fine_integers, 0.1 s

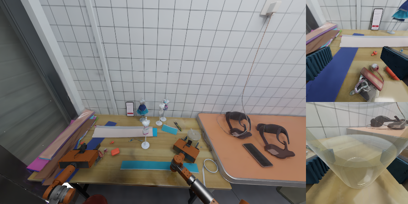R 565 -314 36, 75 -63 -18, -64 -77 1, 81. L 466 399 109, 93 2 -37, 2 -100 1, 88. Base. Camera 56 -1 739, 83 0 -56, 0 -100 2
56485,-31413,3616,19961,-7217,16610,8140,46556,39923,10939,-25905,-362,-17611,8800,0,0,0

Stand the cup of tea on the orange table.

56446,-31353,4183,20013,-7213,16558,7811,46538,39972,10774,-26042,-209,-17402,8800,-2,-6,-2
